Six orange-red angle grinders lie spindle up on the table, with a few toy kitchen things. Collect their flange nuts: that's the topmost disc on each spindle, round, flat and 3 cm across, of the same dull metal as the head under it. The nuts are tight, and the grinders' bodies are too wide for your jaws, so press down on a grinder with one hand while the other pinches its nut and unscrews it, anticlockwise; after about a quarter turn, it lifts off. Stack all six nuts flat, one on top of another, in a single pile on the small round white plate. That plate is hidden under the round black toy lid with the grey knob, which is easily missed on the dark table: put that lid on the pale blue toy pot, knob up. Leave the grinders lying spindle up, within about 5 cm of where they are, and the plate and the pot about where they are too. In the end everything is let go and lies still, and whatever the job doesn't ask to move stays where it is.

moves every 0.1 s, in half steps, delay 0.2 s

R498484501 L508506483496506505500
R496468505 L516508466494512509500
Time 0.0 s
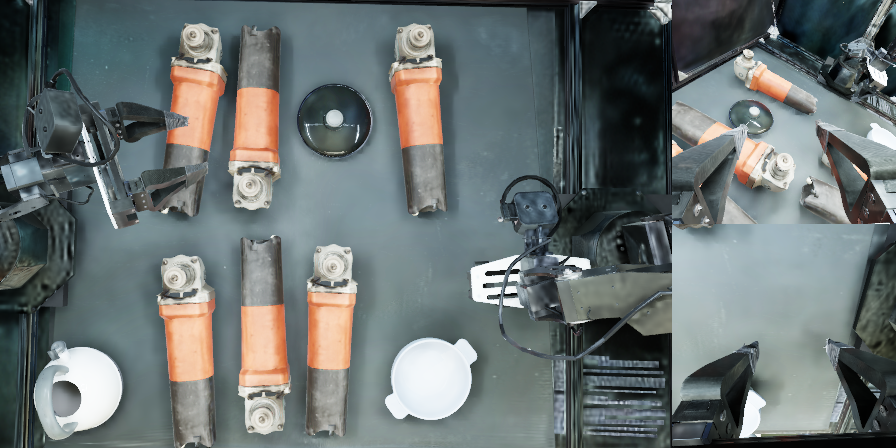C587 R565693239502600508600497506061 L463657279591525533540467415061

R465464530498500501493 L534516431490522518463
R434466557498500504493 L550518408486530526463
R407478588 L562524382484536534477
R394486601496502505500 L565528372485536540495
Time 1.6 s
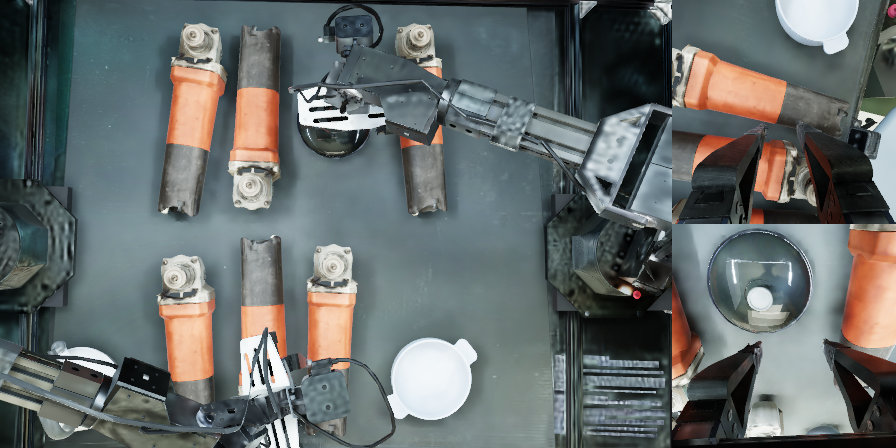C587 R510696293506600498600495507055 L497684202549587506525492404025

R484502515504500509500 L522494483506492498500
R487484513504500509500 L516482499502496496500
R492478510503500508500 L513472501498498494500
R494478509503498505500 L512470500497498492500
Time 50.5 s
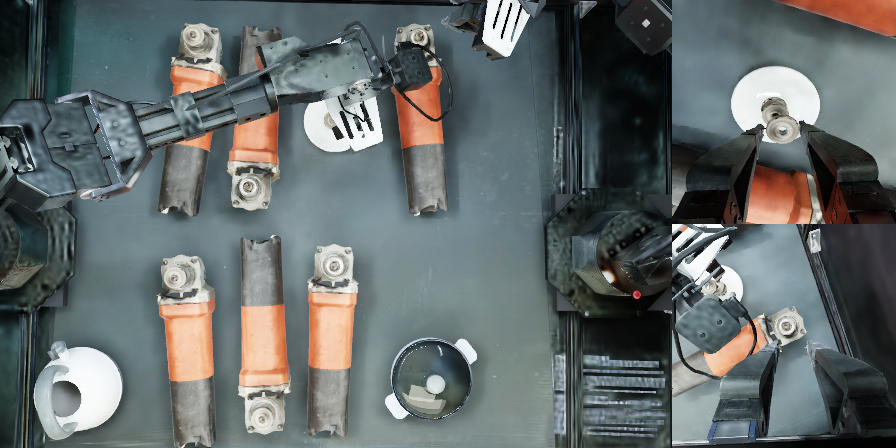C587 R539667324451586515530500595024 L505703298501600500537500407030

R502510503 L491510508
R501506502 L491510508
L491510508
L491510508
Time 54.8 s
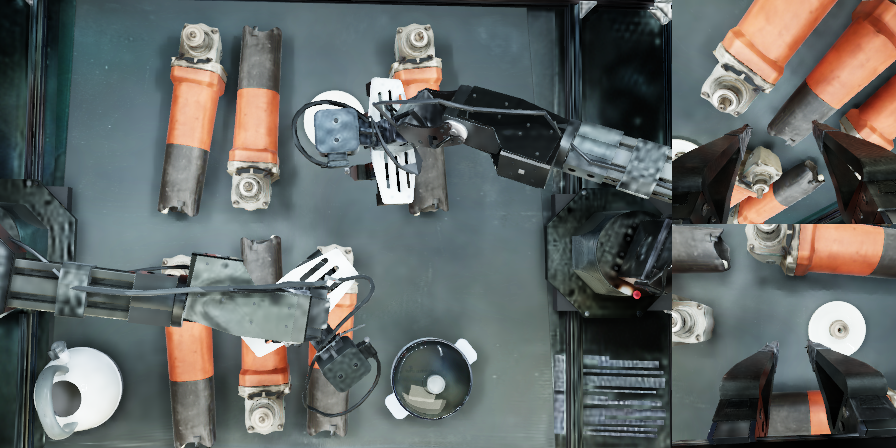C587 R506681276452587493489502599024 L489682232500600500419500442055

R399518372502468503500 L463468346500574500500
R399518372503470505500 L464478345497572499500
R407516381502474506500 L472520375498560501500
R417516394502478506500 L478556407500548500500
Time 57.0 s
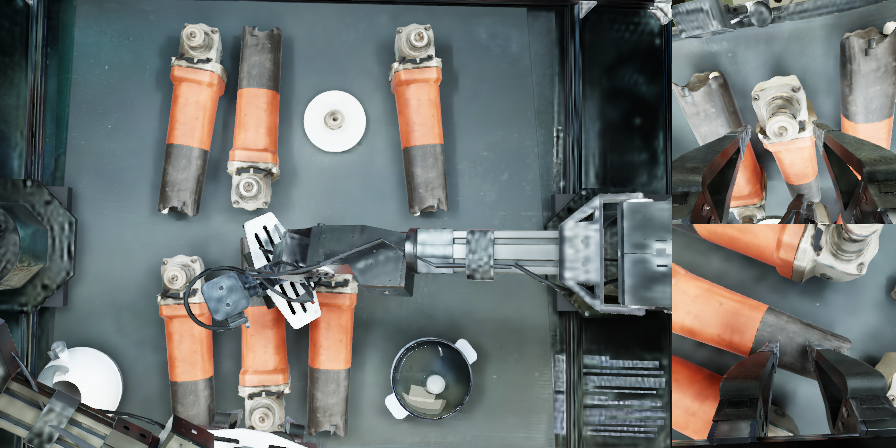C587 R476696236456587479457500590024 L479689189500600501401500516055

hold
hold
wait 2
R502512499 L500500500500500500489
R504526500 L500502500500500500489
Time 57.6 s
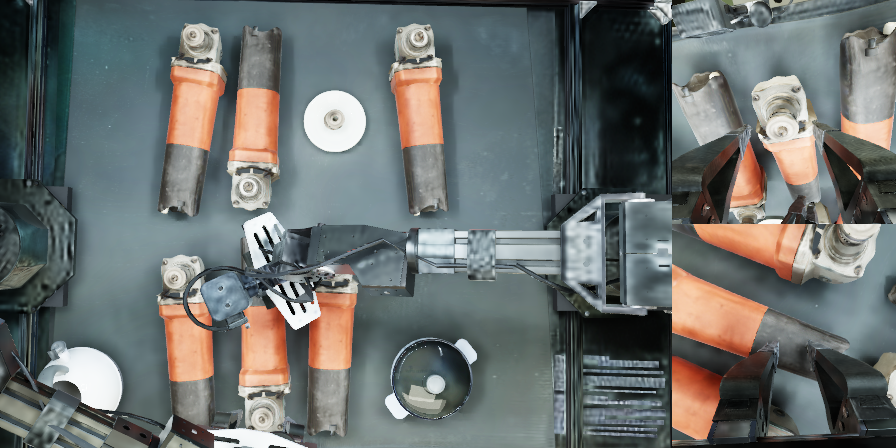C587 R476695236455587479457500590024 L479689189500600501401500517055

R510534501 L500502500500500500486
R518540498 L503500501499500498491
R516534499 L501500502500500500460
R514528500 L501498502500500500463
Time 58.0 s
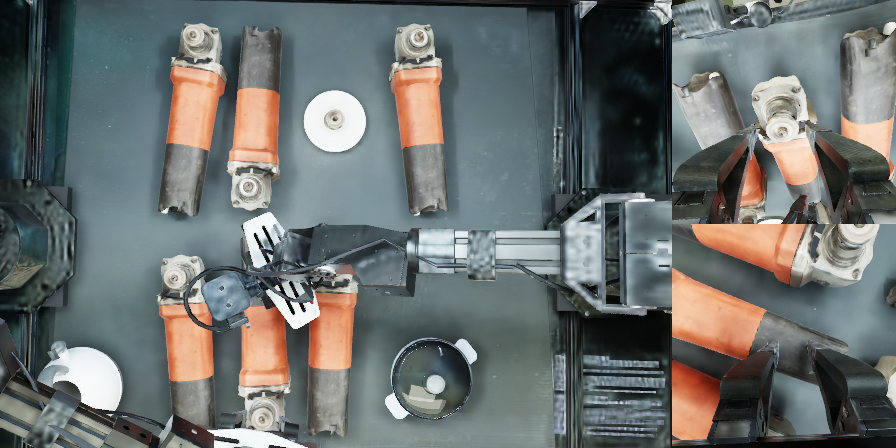C587 R475696236453586479457499590024 L479689189500600500401500517039

R513524501 L501498502500500500471
R513524501 L500498500500500500471
R513524501 L500498500500500500471
R513524499 L500498500500478500490
R513524501 L501500502500454500490
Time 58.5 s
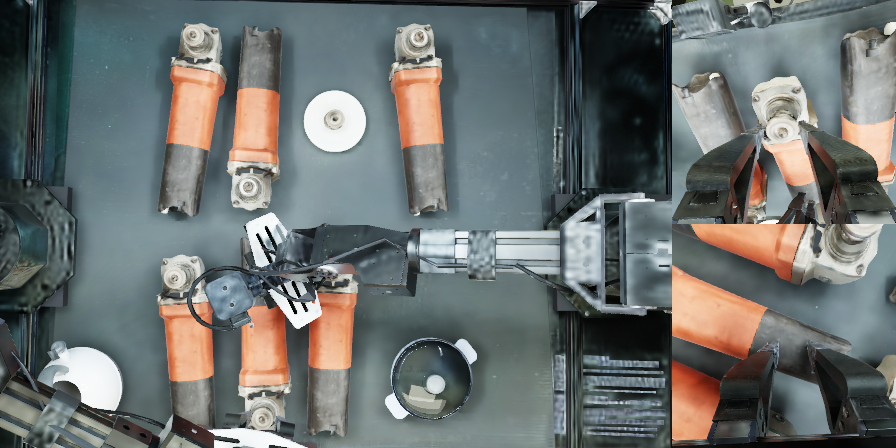C587 R475697236453586479457499590024 L479690189500600500401500517030

R510522501 L502498499500418500490
R509520499 L503498501500394500490
R510520501 L503500501500382500490
R510520501 L502498499499380498490
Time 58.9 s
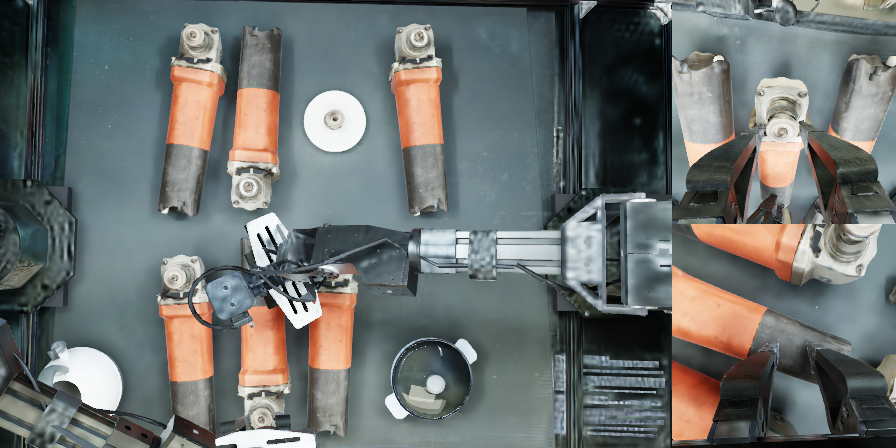C587 R475697236453585479457499590024 L478690189500600501401500490030

R509518499 L503498501499378498490
R510520501 L504498500500378500490
R510520501 L504498500498380501490
R510520501 L504498500500380500490
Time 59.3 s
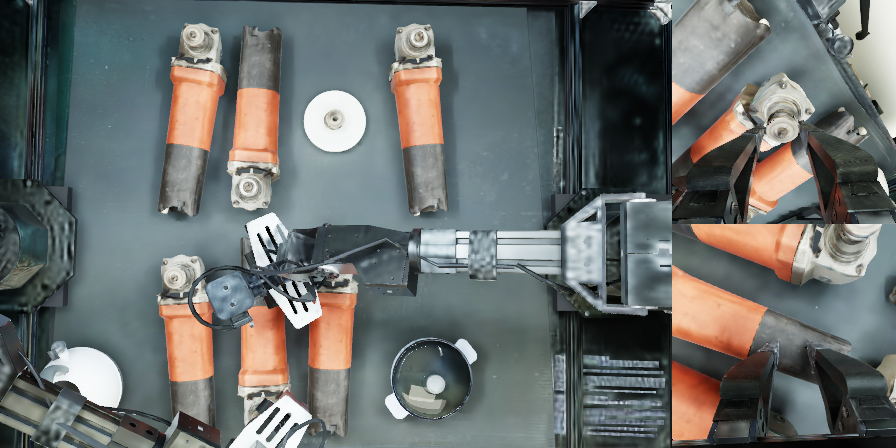C587 R475697236453585479457499590024 L478689189500600501444500417030

R508518502 L503498501499380498490
R509518499 L503502501500378500490
R509518499 L501506502500400500490
R508518502 L501506502500424500490
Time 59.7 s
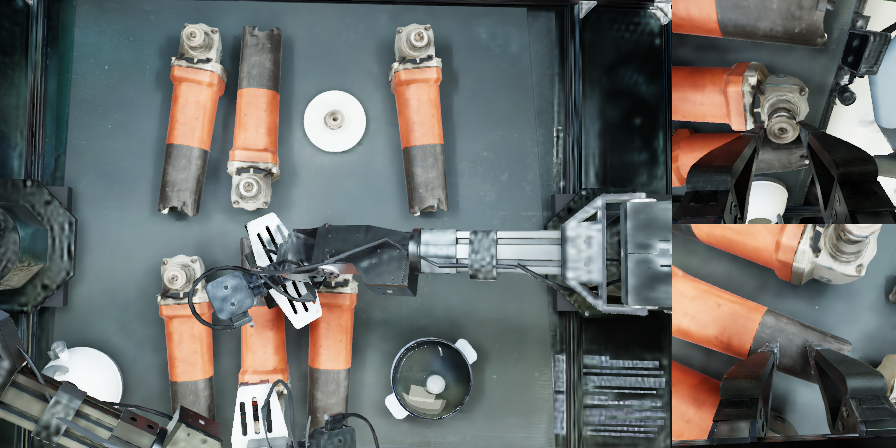C587 R475697236452585479457499590024 L479688189499600500520500402030

R508518502 L502502503500460500490
R508518502 L501496502500484500490
R503502501 L501484502
R498488501 L501472502
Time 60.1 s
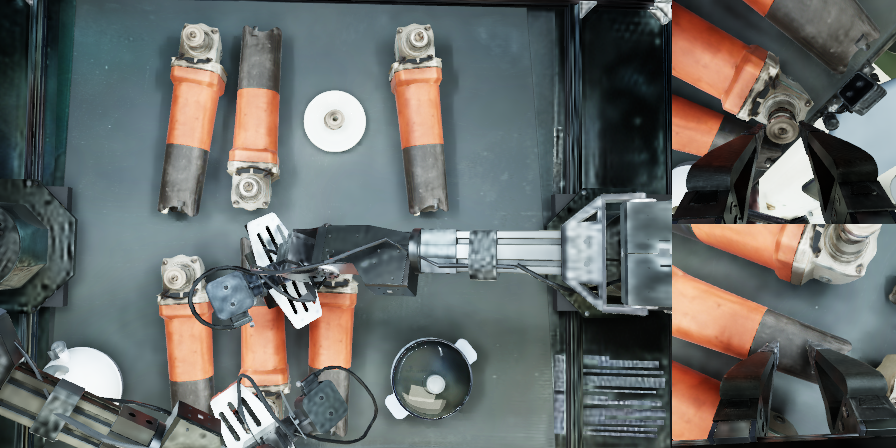C587 R475697236452585479457499590024 L479688189499600500557500418030

R497478499 L503464501
R493466500 L503464501
R488466503 L506470501
R484468501499502506500 L507476500498498494490
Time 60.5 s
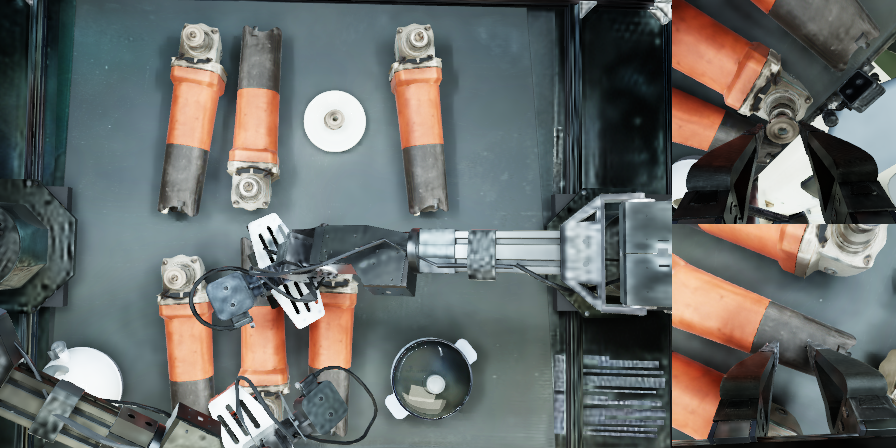C587 R477697236457588479456501590024 L478686189497600500558502419030

R481468500498502508500 L507478500498498494490
R482468502499502510500 L507478500498498494490
R482468502499502510500 L507480500498498494490
R484470501500502507500 L507480500498498494490
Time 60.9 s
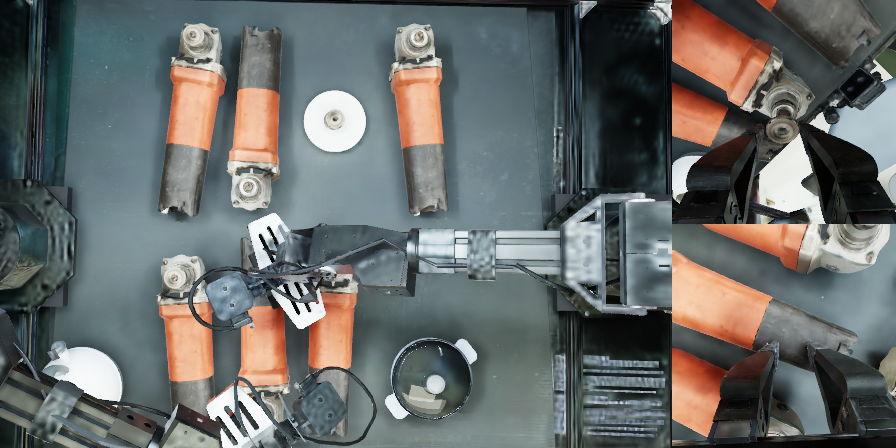C587 R478697236459588478456501590024 L478685189496600500558502419030

R484472501500502507500 L507484500
R491478501 L506492501
R496486500 L504496500
R496490500 L503496501
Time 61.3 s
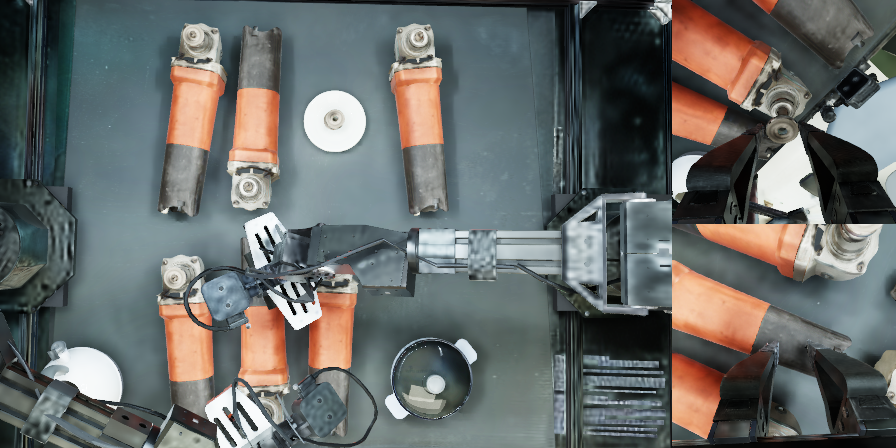C587 R476695236456587479457501590024 L478683189498600500559501419030

R498496501
hold
hold
hold
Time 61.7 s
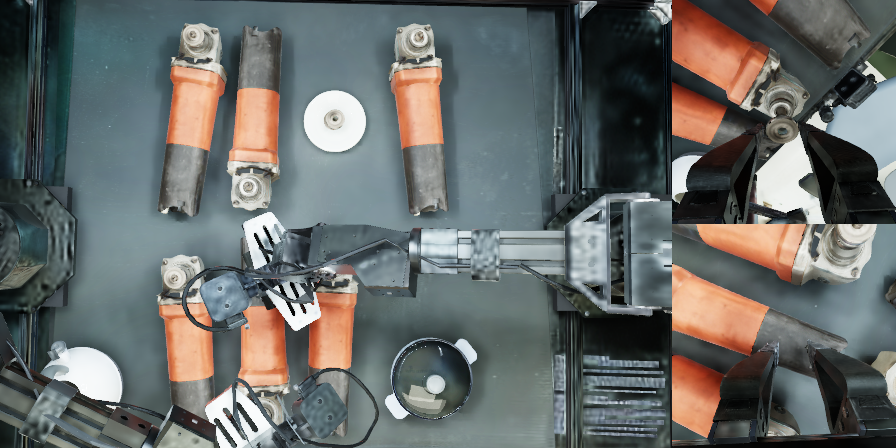C587 R476693236455587479457500590024 L479683189499600500559500419030

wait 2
R500482500
R500464500
R534454509500504500500
R567452519
R612468533499508498500
R638488544500512496500
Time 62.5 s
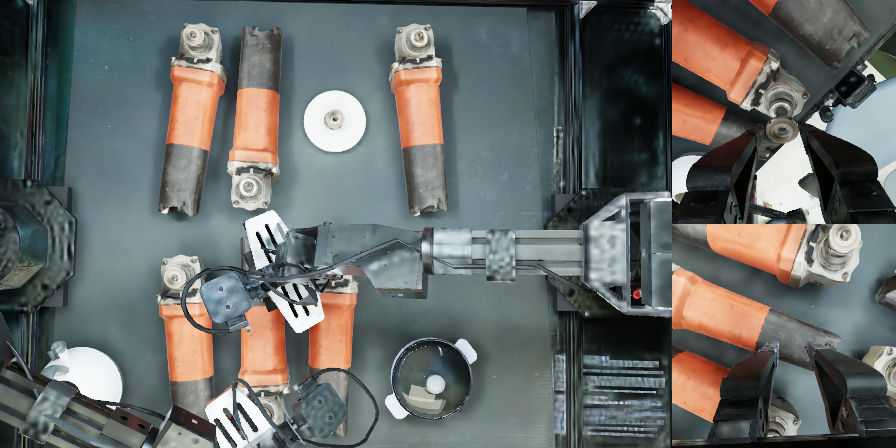C587 R476688236454586479458500591024 L479683189499600500559500419030

R648502552498514494500 L503492512
R653508549498514494500 L505486526
R655514548498514494500 L516486566500502500490
R656516547498514494500 L526496602500504500490
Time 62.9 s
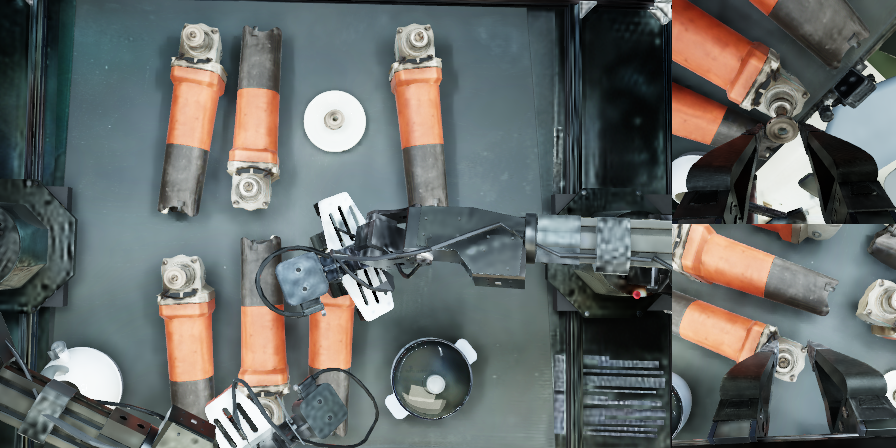C587 R500680242452586482463499593024 L479682190499600500559500419030

R647520543497512492500 L529510638501504502490
R636520538497510492500 L532518653501504502490
R604524528496508491500 L530522654501506502490
R578528518496506491500 L529522655502506503490
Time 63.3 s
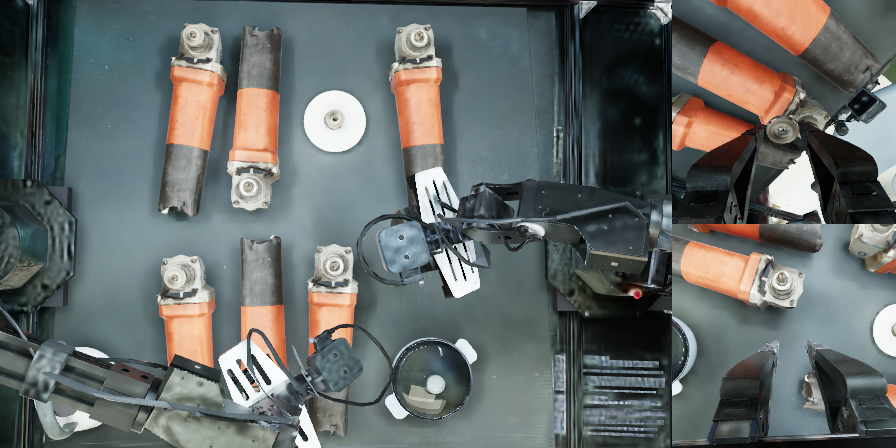C587 R525677250449585485470499595024 L483680206500600499555499416030

R546530508496502491500 L526522652502508503490
R525530503496502491500 L525524650501508502490
R513530501495502489500 L528528651500508504490
R510530501495500489500 L531532651500508504490
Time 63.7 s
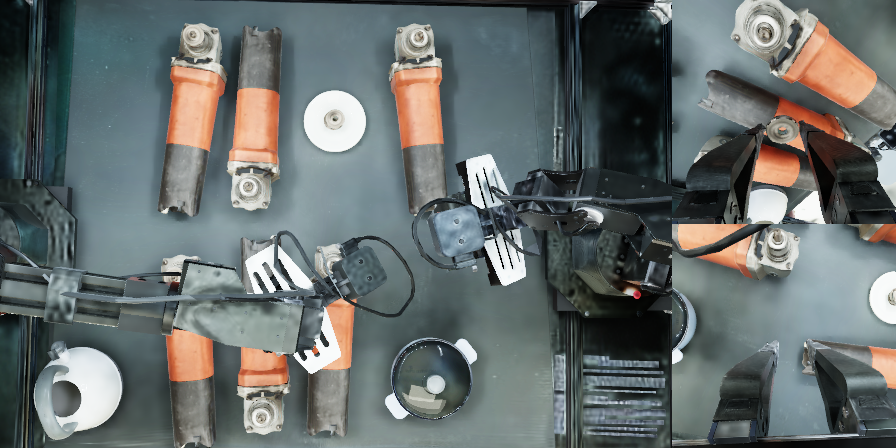C587 R536676253448584487473499596024 L489681233501600500550499413030

R510530501498500489500 L533530650500508504490
R508530502498502489500 L531528649499508503490
R507524500497500492500 L530528650499506503490
R504514500 L531528651499506503490
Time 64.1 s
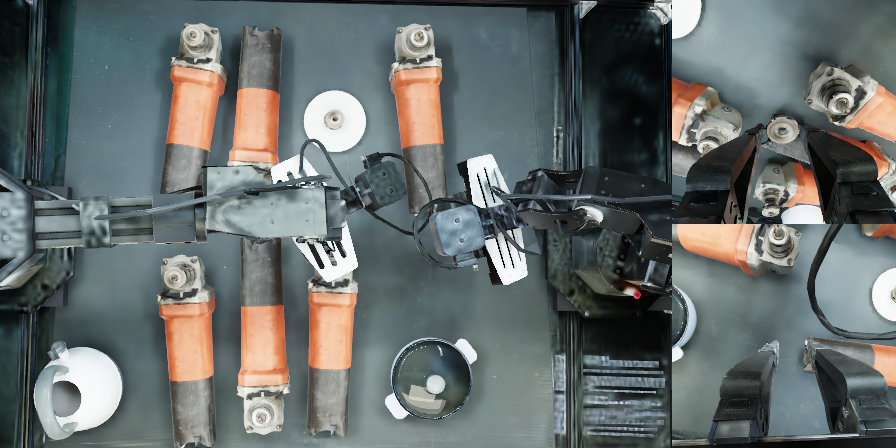C587 R537677253450585486473500596024 L495684259501600500544500410030

R503508501 L530536650499506503490
R503504501 L530546647499508503490
L524562618499506503490
L515578590499504503490
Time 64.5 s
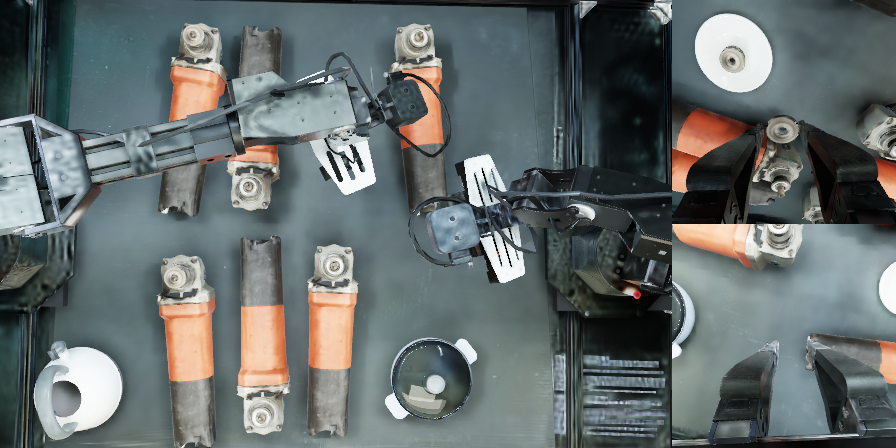C587 R538680253452586485473501596024 L501686282501600500540500408030

L509576547
L506564520
L505548504
L499544498
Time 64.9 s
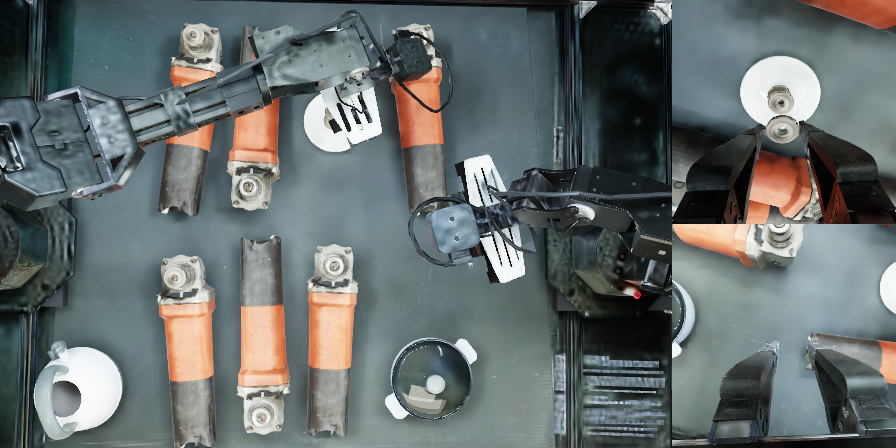C587 R538680253452586485473502596024 L504697300501600501538500407030

L495534496
L492526495
L492522495
L495520496
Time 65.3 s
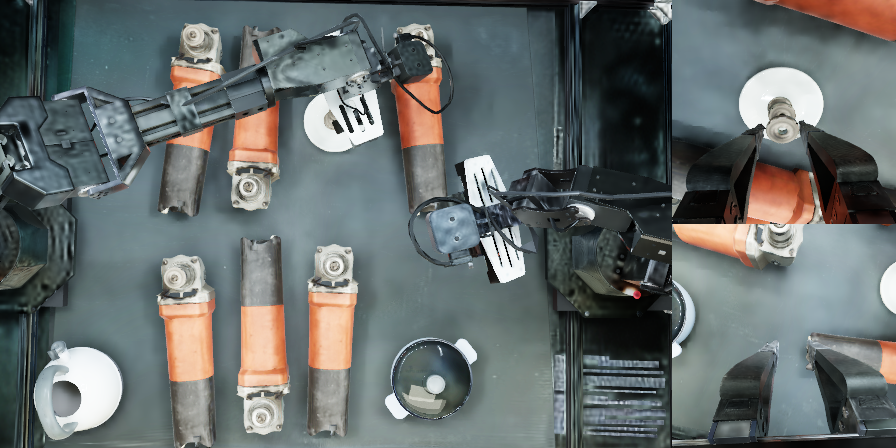C587 R538680253452586485473502596024 L505701300502600501538500407030

L495520496
L495520496
L494514499
L498510497
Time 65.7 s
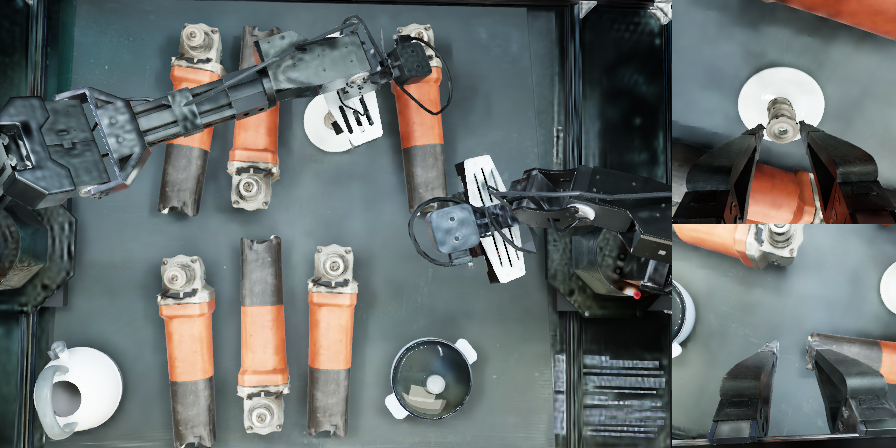C587 R538680253452586485473502596024 L505702300501600501538500407030

L499506498
hold
hold
hold
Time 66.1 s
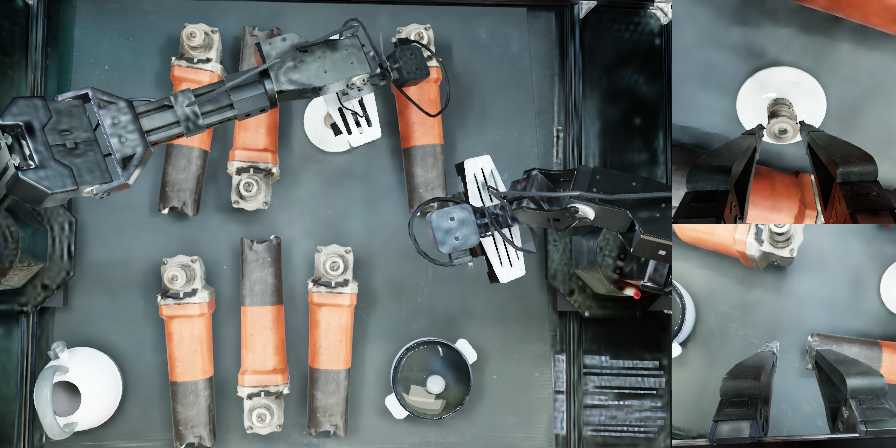C587 R538680253452586485473502596024 L505703300500600500537500407030

L500506500
L499514498
L499514498
L499514498
L498508501
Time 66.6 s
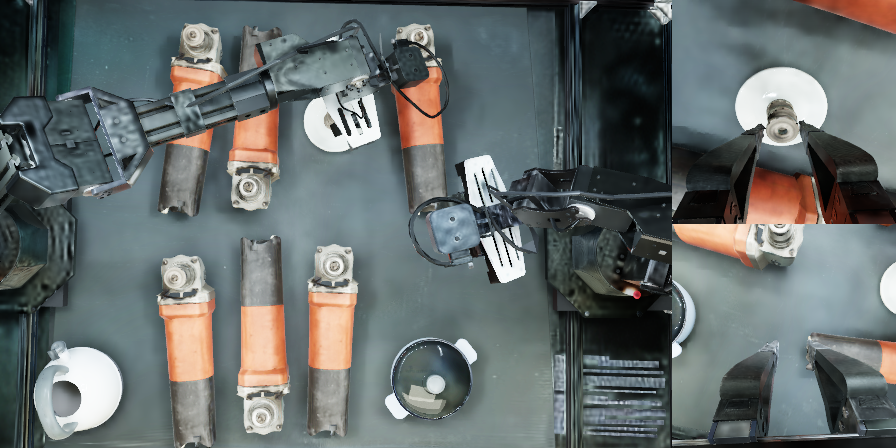C587 R538680253452586485473502596024 L505705300500600500537500407030

L500504500
hold
hold
hold
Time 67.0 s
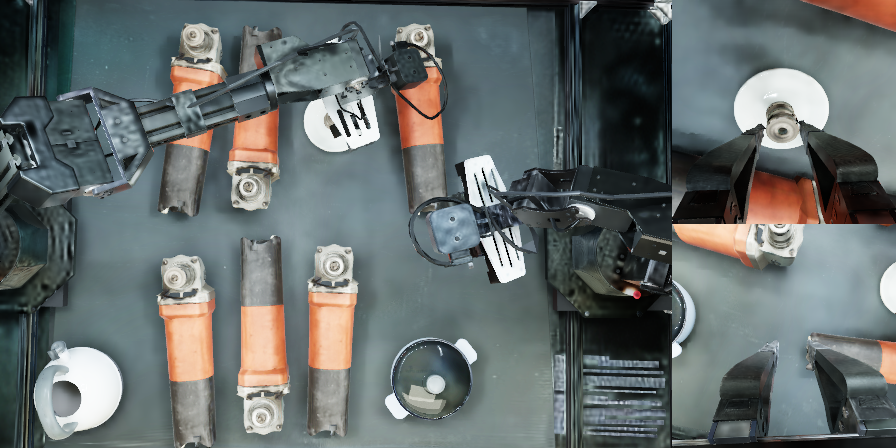C587 R538680253452586485473502596024 L504706300500600500537500407030

L500502500500500500514
L500500500500502500514
L500502500500500500512
hold
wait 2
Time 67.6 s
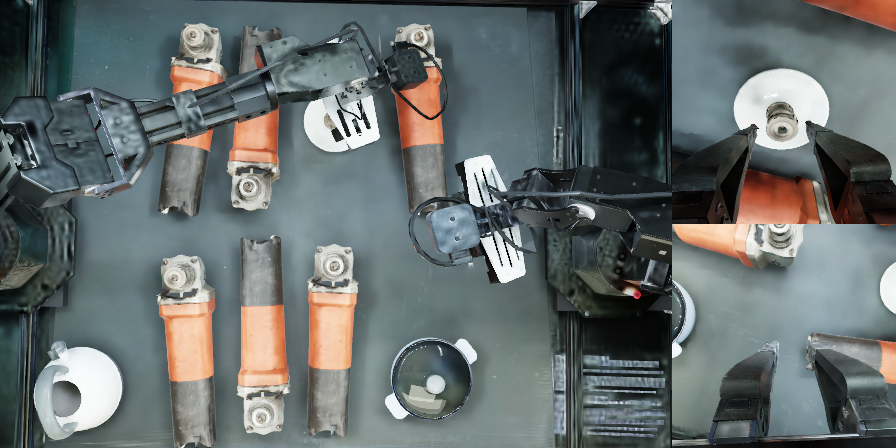C587 R538680253452586485473502596024 L504706300500600500537500407042

hold
R488494503500504500500 L498480501500502500500
R475486506 L498462501500504500500
R434482516501512502500 L468438516499516498512
R401484523500518504500 L445414533501528494512
R371488526502522506500 L407406555501540494507
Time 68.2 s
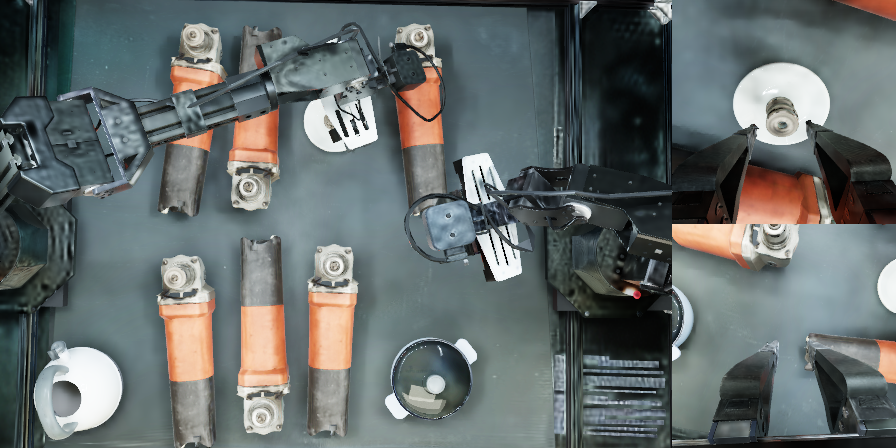C587 R537680254452587486475502597024 L503706299498600499536500407042

R358490530501526509500 L381416570502546496500
R350490533502528511500 L368426573502550496500
R348488534504528509500 L366430572502552496500
R347488532505530511500 L365438568501552497500
